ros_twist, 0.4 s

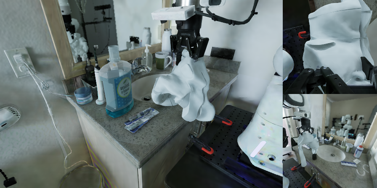R 288 73 201, -3 1 -100, 97 -25 -3, 56. Camera 52 532 371, 61 -62 -50, -72 -69 -3

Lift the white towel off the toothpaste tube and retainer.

twist: {linear: {x: -0.010, y: 0.002, z: -0.042}, angular: {x: 0.00, y: 0.01, z: 0.01}}
gripper: {position: 0.016}
